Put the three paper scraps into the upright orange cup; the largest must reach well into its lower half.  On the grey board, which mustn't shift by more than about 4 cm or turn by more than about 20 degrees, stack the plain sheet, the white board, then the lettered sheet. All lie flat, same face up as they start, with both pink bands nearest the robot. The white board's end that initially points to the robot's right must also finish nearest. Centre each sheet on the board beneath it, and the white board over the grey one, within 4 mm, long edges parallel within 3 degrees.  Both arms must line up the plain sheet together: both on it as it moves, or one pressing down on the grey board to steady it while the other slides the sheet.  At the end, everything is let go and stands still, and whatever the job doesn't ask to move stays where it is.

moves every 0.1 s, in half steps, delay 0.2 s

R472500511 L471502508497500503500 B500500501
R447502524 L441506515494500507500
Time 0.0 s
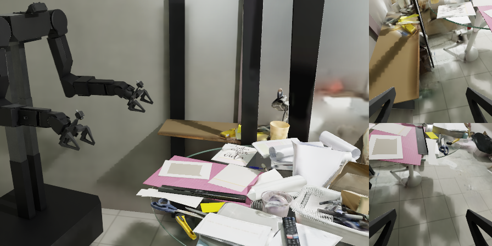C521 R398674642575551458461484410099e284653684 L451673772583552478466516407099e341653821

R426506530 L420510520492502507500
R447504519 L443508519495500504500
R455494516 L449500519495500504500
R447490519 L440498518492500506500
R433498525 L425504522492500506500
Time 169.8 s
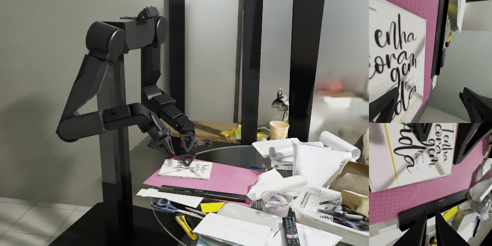C521 R486681635557582491581442487011e390644615 L501692654496540408501408460090e462654763

L511440575496500495500
L504464563
L502466564
L502464559
L504468563
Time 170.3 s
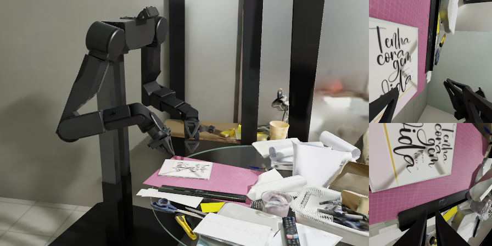C521 R486681635557582491581442487011e390644615 L506679666497537407500407463090e462651773

L499480541
L495480530
L492480529
L495482536
L496486534e484488524
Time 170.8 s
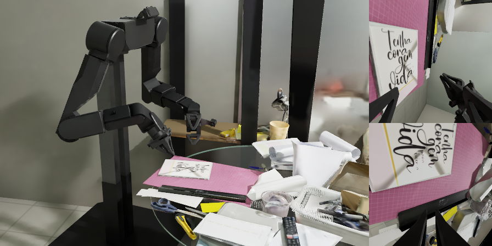C521 R486681635557582491581442487011e390644615 L508675675497537407499407463090e461648780

L493484526e483492518
L493484520
L490486519
L492486523
L493488525
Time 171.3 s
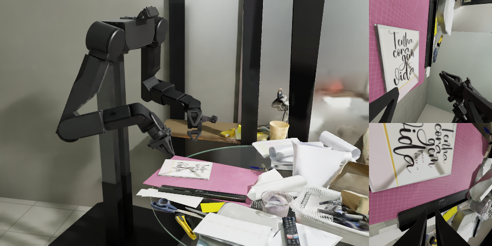C521 R486681635557582491581442487011e390644615 L509673679497537407499407463090e460647783

L490488517
L489490511
L489492509
L489494509
L489494509
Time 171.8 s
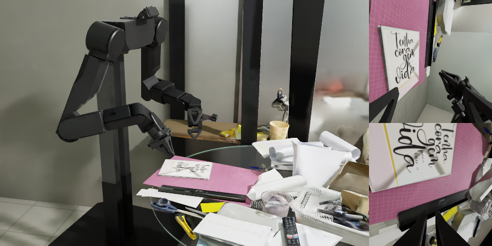C521 R486681635557582491581442487011e390644615 L509673682498537407499407463090e459646784

L489494509
L491494506
L496494502
hold
hold
hold
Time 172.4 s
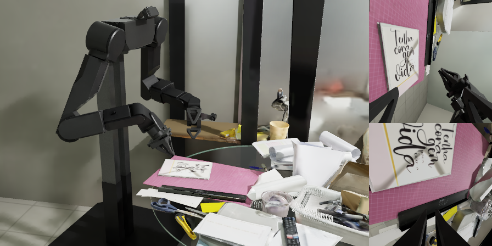C521 R486681635557582491581442487011e390644615 L508672682497537407499407463090e459646785

hold
hold
hold
hold
hold
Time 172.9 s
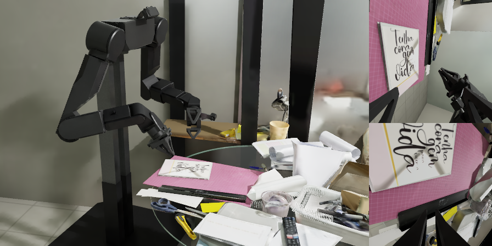C521 R486681635557582491581442487011e390644615 L508672683497537407499407463090e458646786

hold
hold
hold
hold
hold
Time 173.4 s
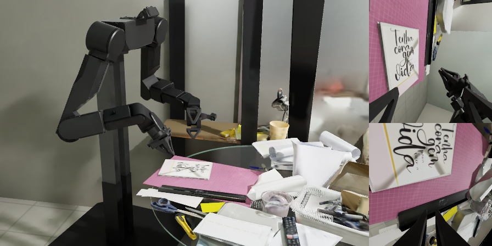C521 R486681635557582491581442487011e390644615 L508672683497537407499407463090e458646786

hold
hold
hold
hold
hold
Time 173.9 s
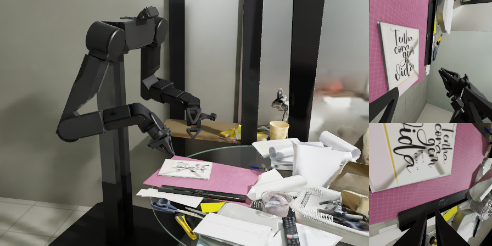C521 R486681635557582491581442487011e390644615 L508672683497537407499407463090e458646786

done
